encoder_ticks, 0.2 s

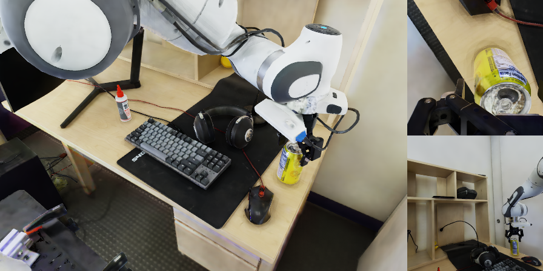R joints -28 46 0 -82 0 130 -2, 653 -344 102, 3 -2 -100, 46 89 0, 88. Camera 76 -456 624, 62 44 -64, 58 -82 -1
1731,2576,2048,1120,2047,3531,2028,88

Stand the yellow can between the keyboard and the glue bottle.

1732,2591,2047,1119,2045,3571,2029,78
